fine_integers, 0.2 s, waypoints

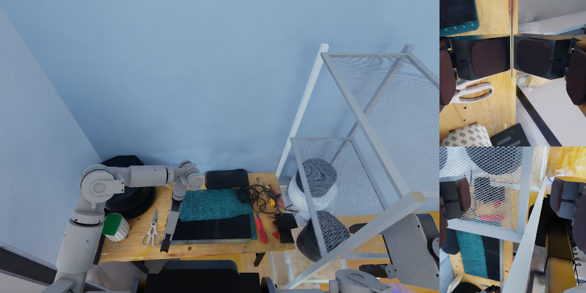R 172 -503 416, 27 1 -96, -96 -1 -27, 101. L 289 218 49, -45 28 -85, -89 -1 46, 4. Camera -45 -36 1195, 64 -1 -77, -1 -100 1
17151,-50270,41619,-20782,20614,-2751,10100,28897,21806,4873,19894,-21066,-8034,441

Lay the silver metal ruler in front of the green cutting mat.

17328,-50197,41795,-20755,20614,-2765,10100,28806,21967,4418,19860,-21152,-8150,413
